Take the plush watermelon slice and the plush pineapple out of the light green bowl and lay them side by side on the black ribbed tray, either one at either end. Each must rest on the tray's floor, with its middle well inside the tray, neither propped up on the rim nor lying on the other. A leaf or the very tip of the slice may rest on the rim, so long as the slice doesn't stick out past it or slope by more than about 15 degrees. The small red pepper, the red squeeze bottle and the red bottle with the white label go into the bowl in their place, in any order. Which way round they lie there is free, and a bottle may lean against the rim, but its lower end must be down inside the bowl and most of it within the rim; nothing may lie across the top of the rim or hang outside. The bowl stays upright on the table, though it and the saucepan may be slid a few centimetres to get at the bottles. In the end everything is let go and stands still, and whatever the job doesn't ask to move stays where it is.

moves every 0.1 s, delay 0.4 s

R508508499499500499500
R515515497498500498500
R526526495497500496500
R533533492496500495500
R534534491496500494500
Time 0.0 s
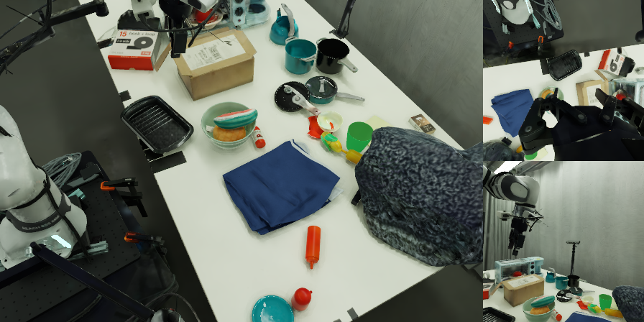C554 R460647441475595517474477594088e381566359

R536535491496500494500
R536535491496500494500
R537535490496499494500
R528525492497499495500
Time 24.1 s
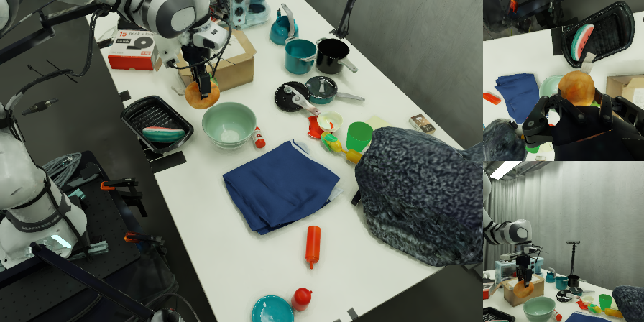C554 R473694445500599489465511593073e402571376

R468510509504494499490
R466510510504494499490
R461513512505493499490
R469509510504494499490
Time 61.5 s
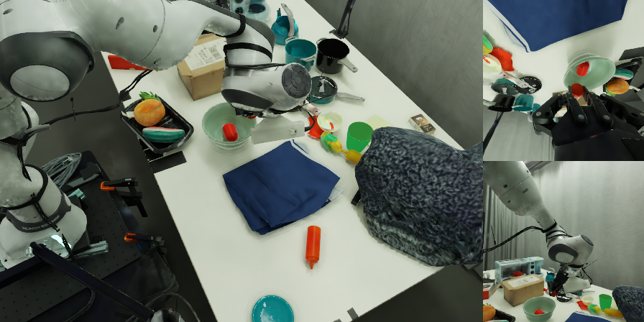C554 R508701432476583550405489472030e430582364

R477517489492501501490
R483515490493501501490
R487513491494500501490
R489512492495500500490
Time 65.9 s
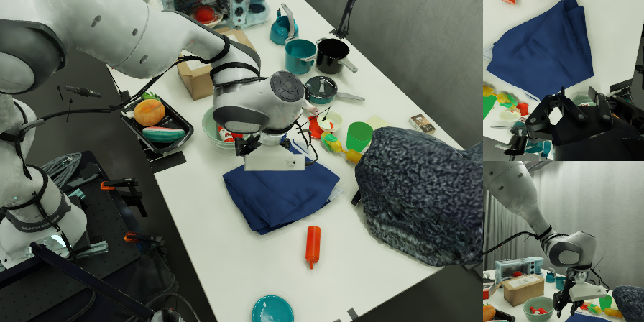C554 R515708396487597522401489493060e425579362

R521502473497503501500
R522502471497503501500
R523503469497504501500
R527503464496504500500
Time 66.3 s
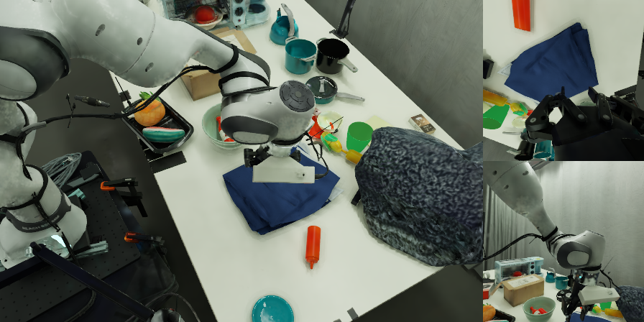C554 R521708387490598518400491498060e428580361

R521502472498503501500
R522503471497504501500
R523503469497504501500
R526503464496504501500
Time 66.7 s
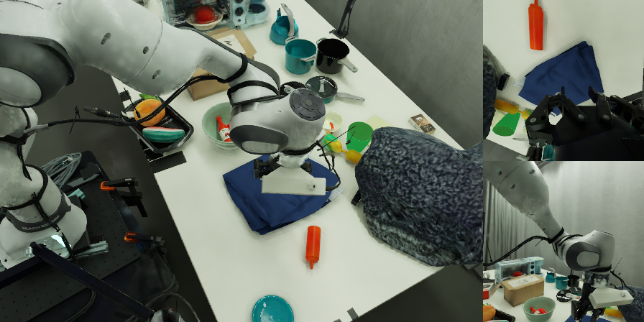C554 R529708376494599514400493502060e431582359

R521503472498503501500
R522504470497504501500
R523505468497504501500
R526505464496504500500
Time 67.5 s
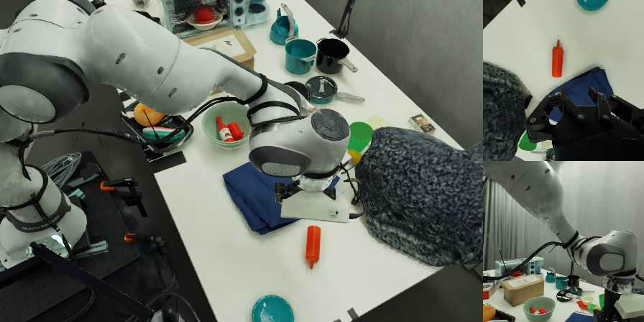C554 R542709357499600506401498511060e437588356

R515511480498503501500
R513510484499503501500
R511511488
R508511491
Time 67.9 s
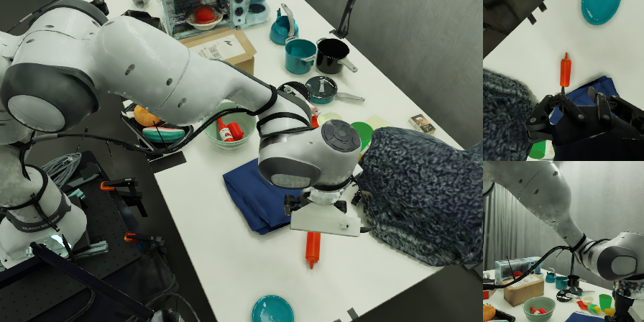C554 R547711350500600503401500513060e441591355

R507511493499501501500
R506511494
R506511494499502500500
R507512494
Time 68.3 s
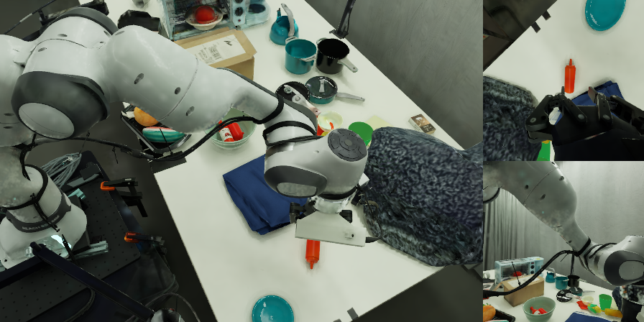C554 R549714347500600501401500516060e443594354

R506509495
R505507496
R505504497
R504503498
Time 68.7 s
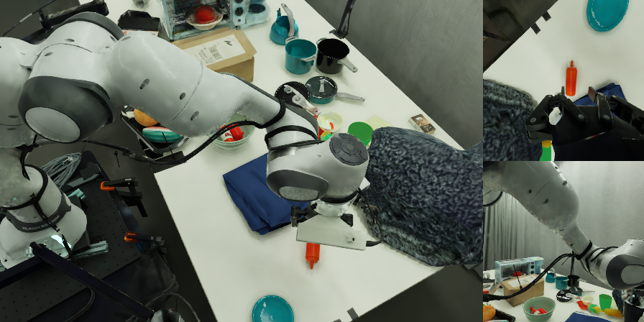C554 R550716346500600501401500516060e444595354

R504502498
R504503498
R503503498
R502502498
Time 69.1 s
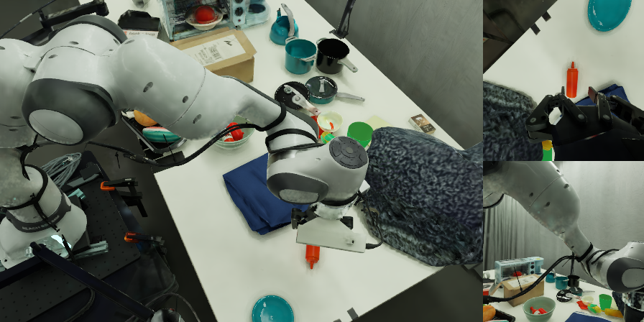C554 R550717345500600500401500517060e445596354

R501501498
hold
hold
R498499500
R498499501
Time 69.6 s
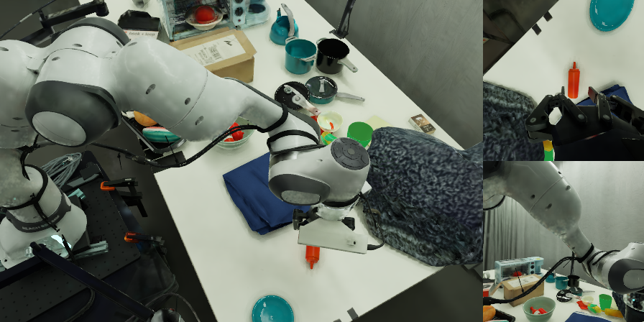C554 R551718345500600500402500517060e446597354

R497499501
R497499501
R498499501
R498499501
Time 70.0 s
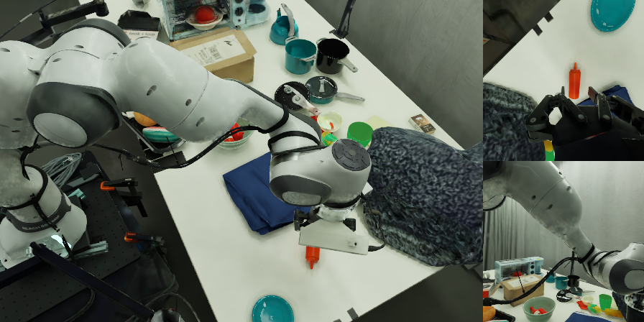C554 R552718344500600500402500518060e446597354

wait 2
R499509501
R499519502
R499529502
R501537502
R503537501
R504534501
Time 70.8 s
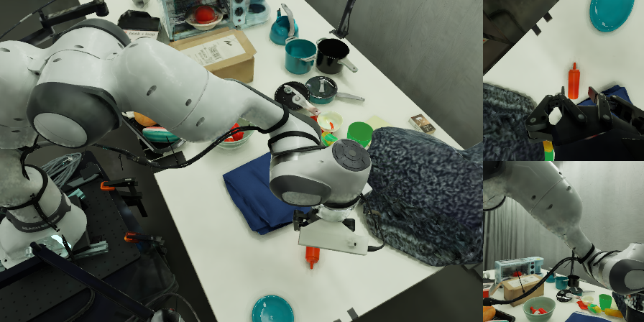C554 R551719344499600500402499518060e447598354

R506525501
R507518501
R507511500
R507507500
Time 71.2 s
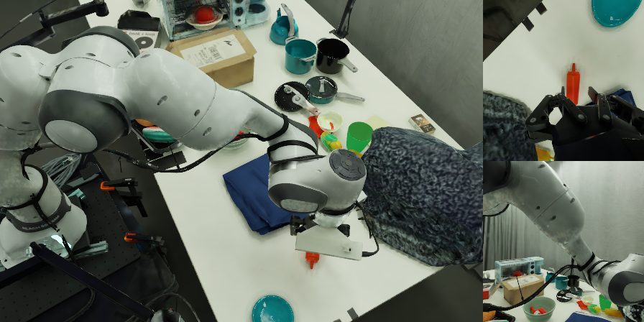C554 R550728345498600500402498517060e449601354

R507505500
R507505500
R507505500500500497460
R505505500500500498460
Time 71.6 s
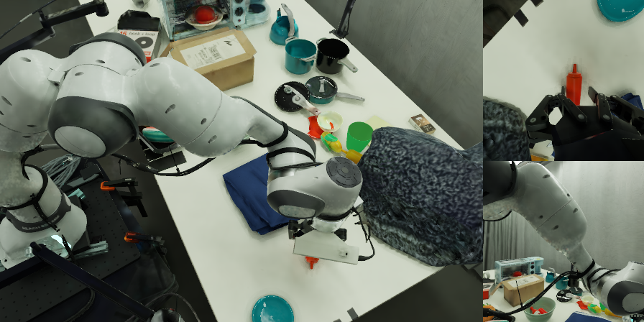C554 R549732345498600500402498517060e450603354

R503504500500500499460
R502502500500500499460
R501500500500500500462
R500500500500500500465
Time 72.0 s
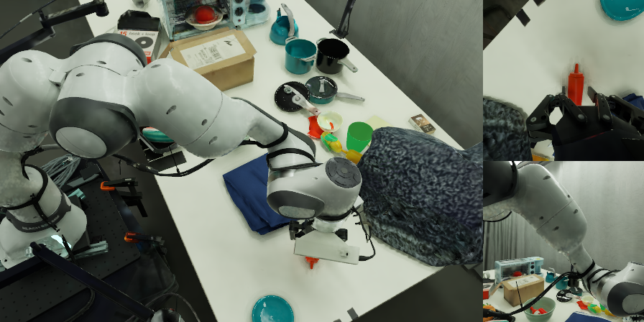C554 R551733345499600500402499517048e451604354

R500500500500500500465
R499500500500500500465
hold
hold
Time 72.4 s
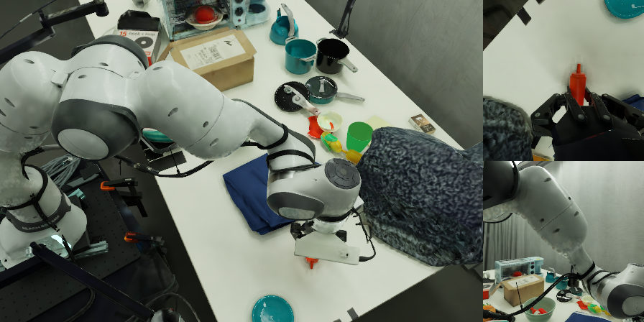C554 R551733345500600500402500517035e451604353

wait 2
R499493500
R499487500
R499475500
R498463500
R496457501
R494454501
R492466501
R491478501
R490489500
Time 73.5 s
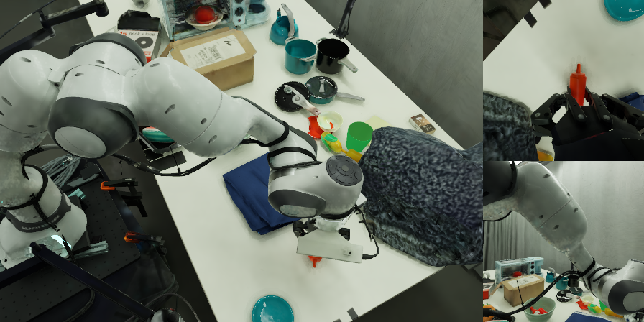C554 R553729345502600500402502517035e450603353

R489495500
R489496500
R491496501
R493495501
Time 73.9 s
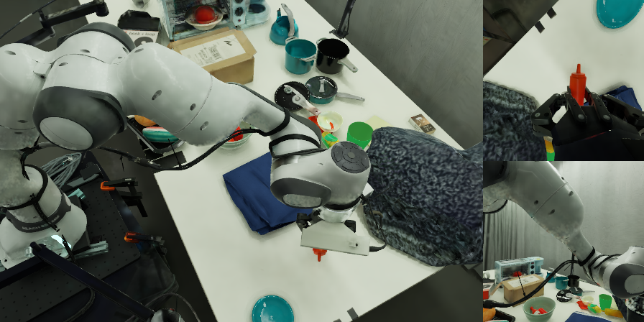C554 R554720345502600500402502517035e447599354

R495495501
R497497501
R499499500
R500500500
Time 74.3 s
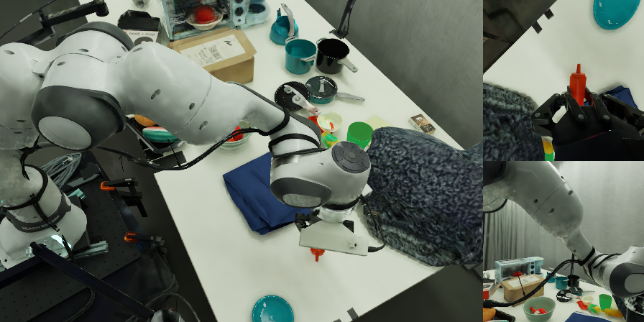C554 R552720345500600500401500517035e447598354

hold
hold
hold
hold
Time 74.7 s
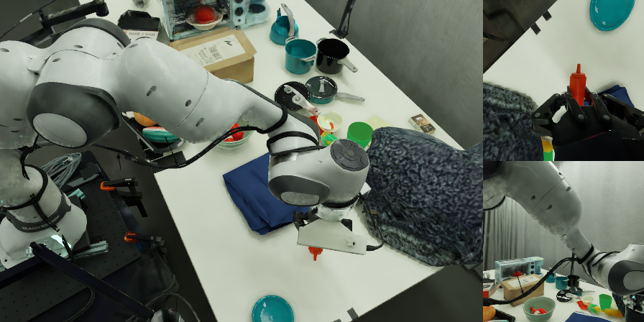C554 R551719345500600500402500517035e446597354

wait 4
R495495511500498500490
R489488522501496500490
R481485533502495500490
R475484540502494500490
R470484542502493500490
R476488530501495500490
R476490529501495499490
R476491529502495499490
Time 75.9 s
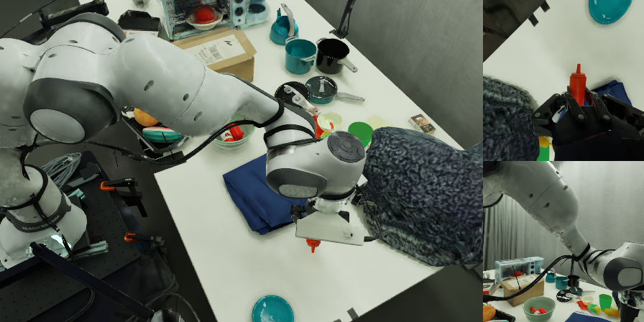C554 R548717353499600502401499513035e444594355

R474491535502495499490
R479492528502496498490
R479491531502496498490
R478491533502496498490
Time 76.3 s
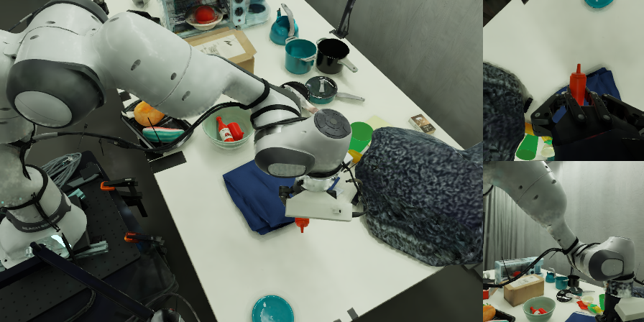C554 R542714362498600503400498508035e439590358

R475490537503495498490
R480492530503496498490
R479491531503497498490
R479490533503497498490
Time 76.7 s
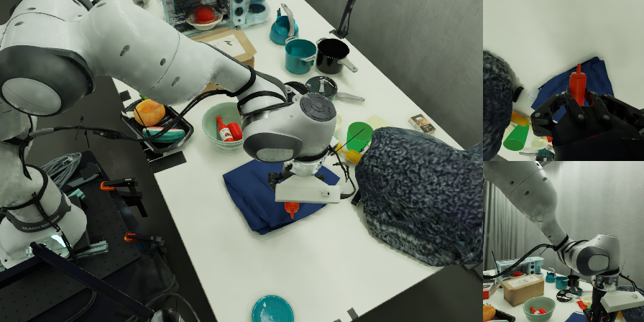C554 R535712372497600504400497502035e435585360

R477490539504496498490
R481491532504497498490
R480491534504497499490
R479490535504497499490
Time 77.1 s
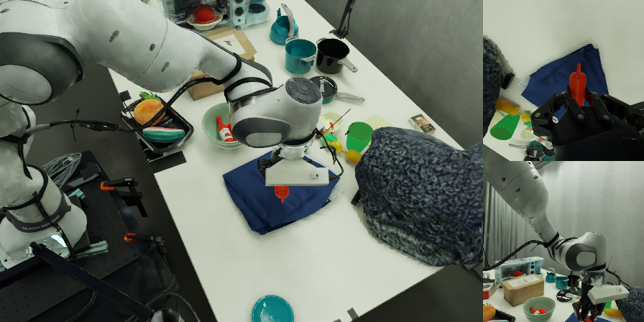C554 R529710382497600505400497497035e430582362

R477490539505496499490
R482491532504498498490
R481490533504497498490
R480490535505497498490
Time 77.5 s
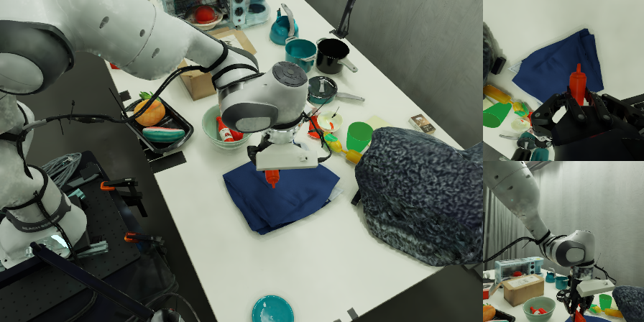C554 R523708391497600506400497492035e427580364

R477490540505496499490
R482491532504497499490
R481491533504497499490
R481490535505497499490
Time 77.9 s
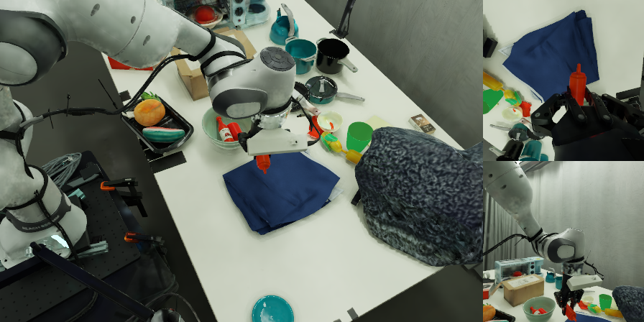C554 R516706402496600508401497486035e423578366

R478489539505497499490
R482491532505498499490
R481492533504497499490
R480494535505497499490
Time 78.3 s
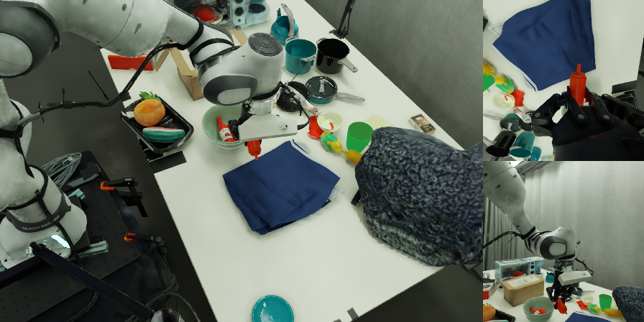C554 R511704411495599509402497482035e420576367

R478495540505496499490
R483496533505498499490
R484506531505497499490
R486515530505497499490
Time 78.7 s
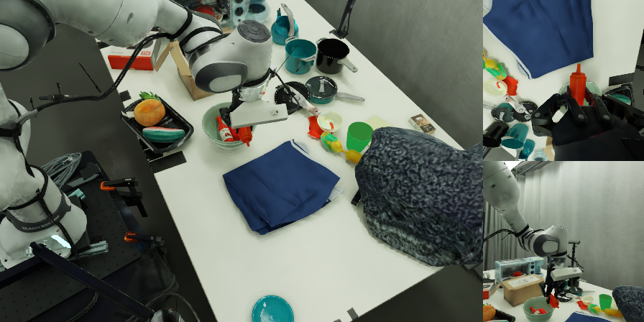C554 R504702421494599511403497476035e417575369

R487520528505497499490
R491526524505497499490
R496528519505498499490
R500528514504498500490
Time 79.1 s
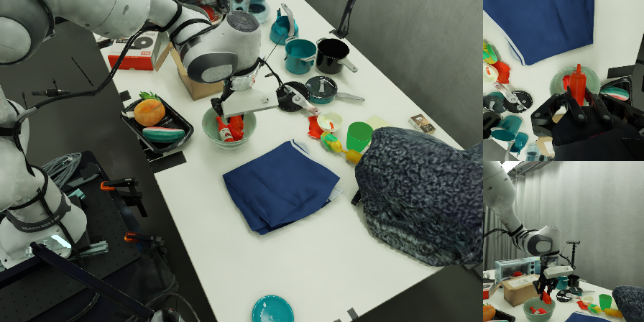C554 R498702430494599513404498472035e416575371

R502523510504498500490
R504519509504498500490
R505516508504497499490
R505513507504497499490
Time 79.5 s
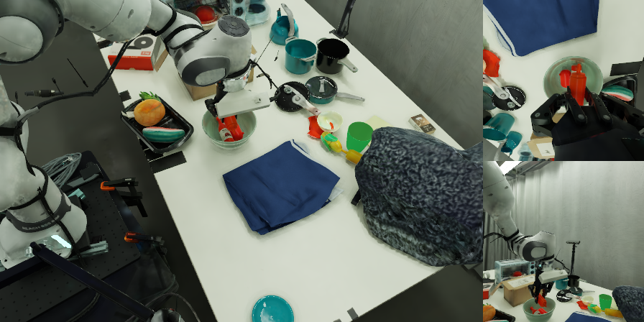C554 R494710435494599514405498469035e418576373

R505512507504497499490
R505511506504498499490
R505511506504498499490
R505510506504498499490
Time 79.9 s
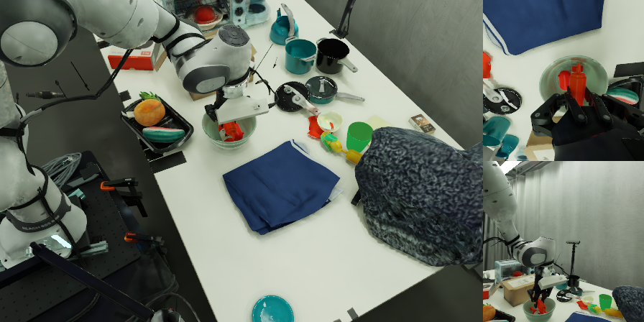C554 R493714436493599515405498468035e421578374

R505508506503498499490
R505507505503498499490
R505505505503498499514
R505504505503499499511
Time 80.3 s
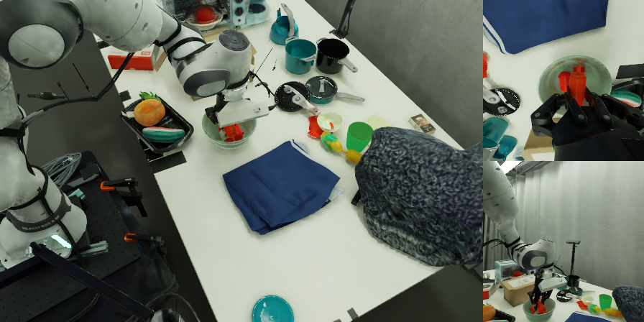C554 R493717436493599515406498466035e423579374

R505503505503499499511
R505502505503499499506
R505502505503499499500
R505502505503499499500
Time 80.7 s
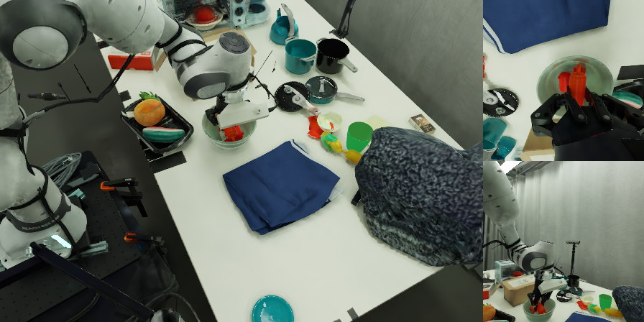C554 R493718436493599515406498466037e423580374

R504503505
R503502504
R503502502
R502500502
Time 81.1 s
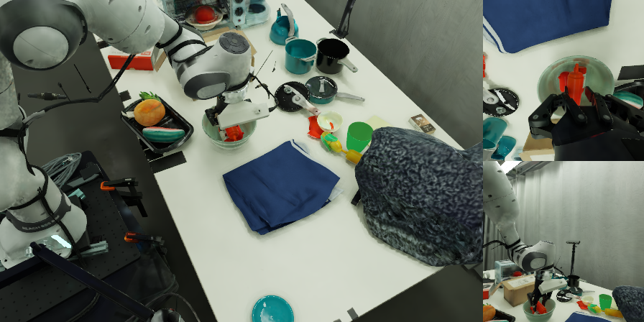C554 R494718437493598516406499466046e424580375

R502500501
hold
hold
hold
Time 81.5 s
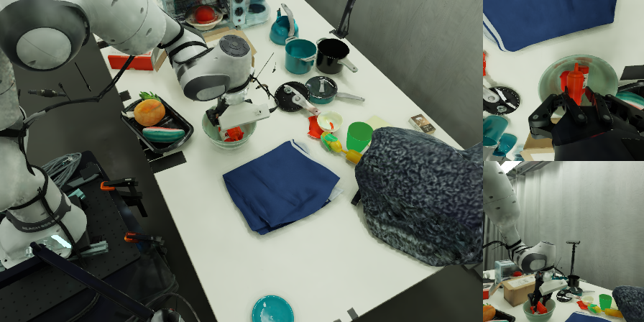C554 R494719438493598518406500465046e424580375

hold
hold
hold
hold
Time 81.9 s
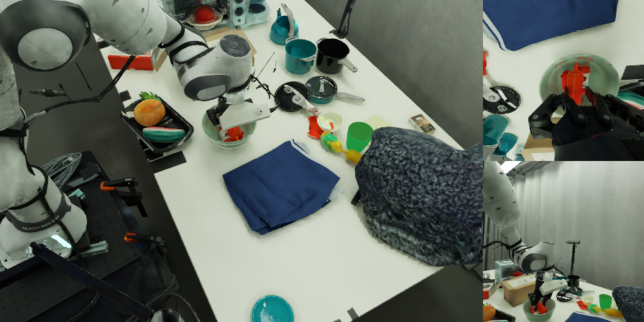C554 R495719438494598518406500465046e424580375

R499490500
R499481500498500500500
R499465499497500500500
R497450498495500499500
R497436496494501498540
R496428493493501497540
R495428491492502497539
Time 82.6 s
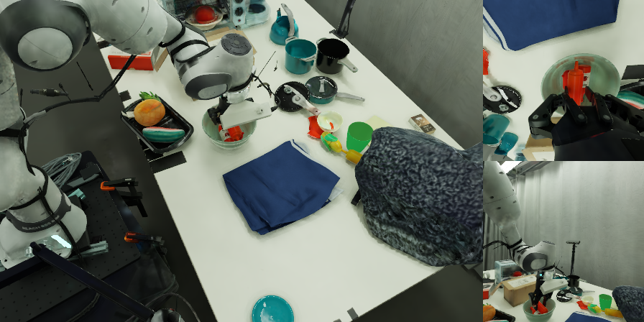C554 R496717439493598518407500464046e423579375

R495431489491502497530
R495442488491502497521
R497452489492502498512
R498471489493503498500
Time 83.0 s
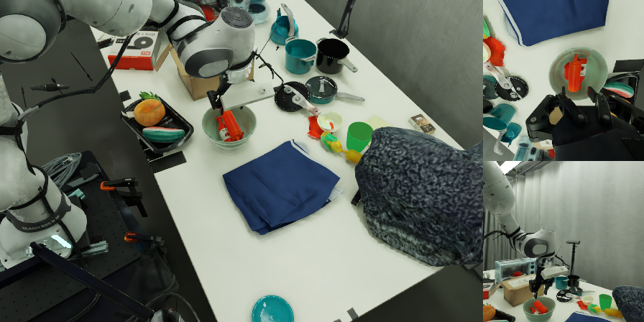C554 R496699440494599515407501463066e415575373

R499485489494503499500
R499496489495503499500
R499500490495503499500
R499500491496502499500
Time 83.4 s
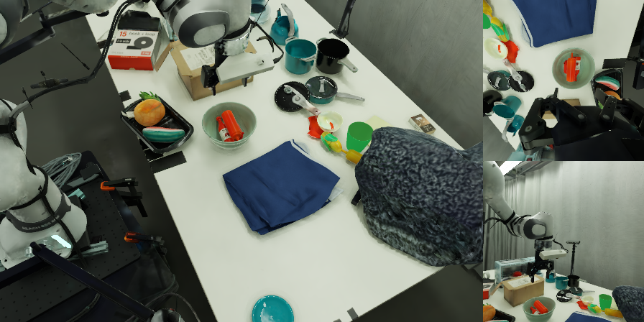C554 R495683440496599511407501463088e407571371

R499500491496502499500
R499499493497502500500
R499499495
R499498497
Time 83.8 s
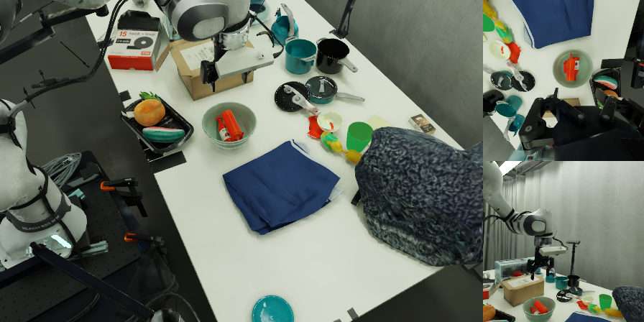C554 R495682439497599510407501463088e405571371

R499498498
R499498499
hold
hold
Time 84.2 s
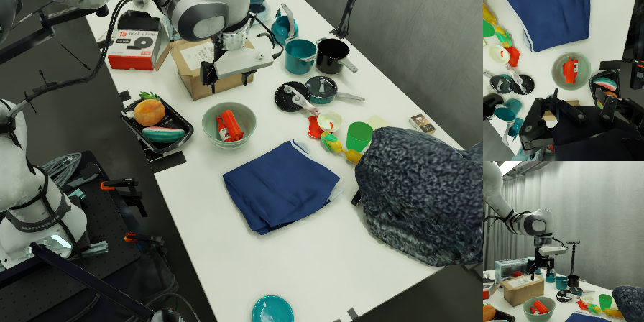C554 R495682438497600508406500465088e405571371

hold
hold
hold
hold
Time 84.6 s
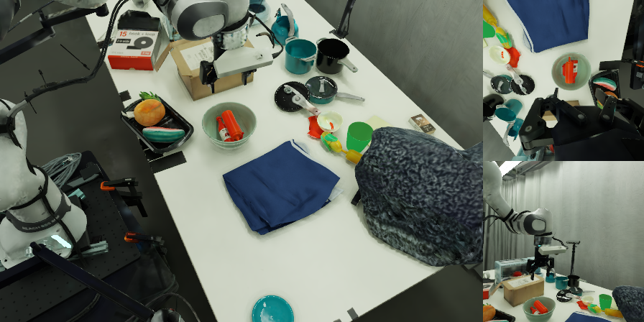C554 R495681438497600507406500465088e405571371

hold
hold
hold
hold
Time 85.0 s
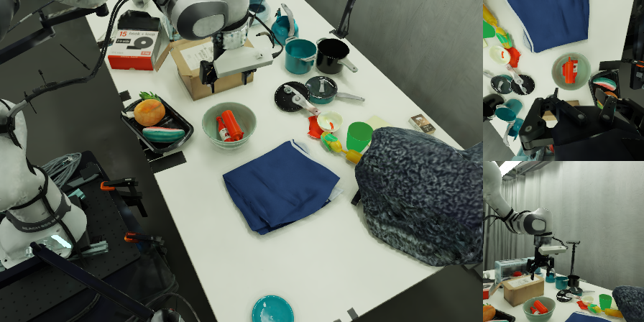C554 R495681438497600507406500465088e405571371

hold
hold
hold
hold
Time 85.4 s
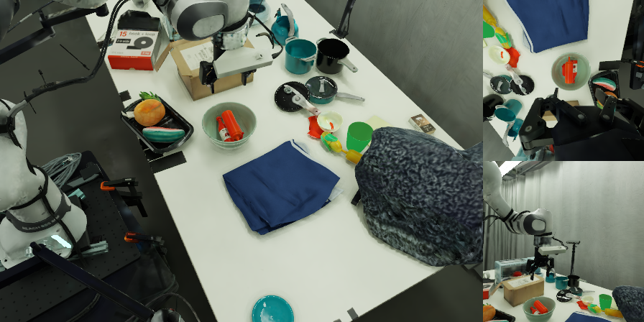C554 R495682437497600507406499465088e405571371

hold
hold
hold
hold
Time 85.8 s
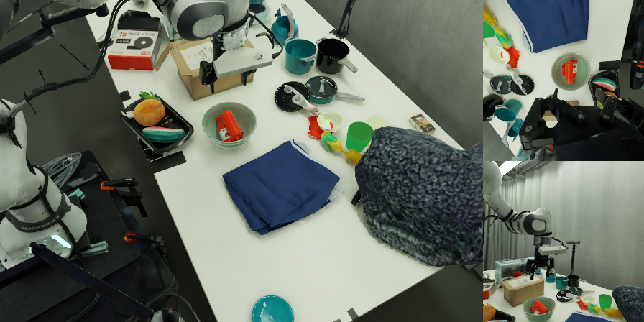C554 R495682437497600507406499465088e405571371

done
